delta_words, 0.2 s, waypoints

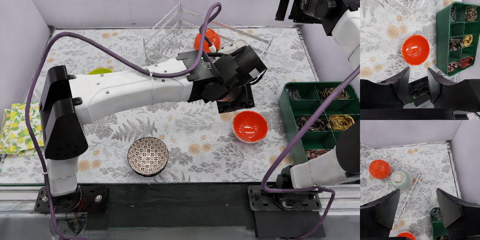R 309 400 573, 7 46 88, 100 2 -9, 74. L 162 520 348, 44 75 49, 88 -47 -7, 37. Camera 706, 0 87 50, 100 0 0

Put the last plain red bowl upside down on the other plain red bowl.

R right 44 up 3 near 16 tipaway 1 cw 2 tipright 1 open 1 L right 3 down 59 near 11 tipnear 4 ccw 1 tipleft 14 open 1
